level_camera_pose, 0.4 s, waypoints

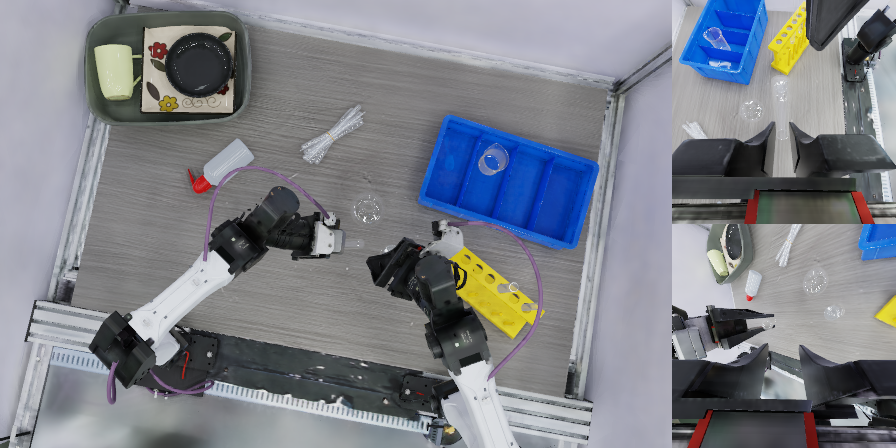R 98 1256 80, -37 69 62, 78 59 -19, 49. L 9 1323 122, 87 48 -10, -11 -1 -99, 20. Camera 1526, 1 99 12, 100 -1 0
R525814270463569562578559481049 L502831281587548490489499401020

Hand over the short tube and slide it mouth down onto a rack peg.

R516814272461564566575563483049 L502831280587549490489499401000
